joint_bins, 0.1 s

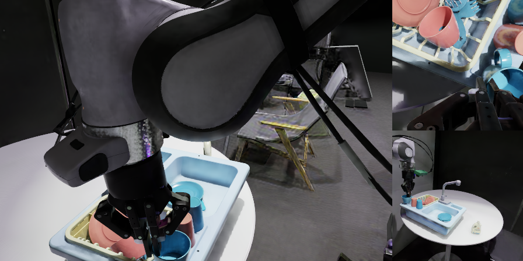R joints -4 22 29 -109 -11 123 -88, 553 217 153, -8 -7 -99, -88 -46 11, 5. Camera 344 479 497, 42 -80 -43, -89 -46 0

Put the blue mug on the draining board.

128 128 128 128 128 127 128 0
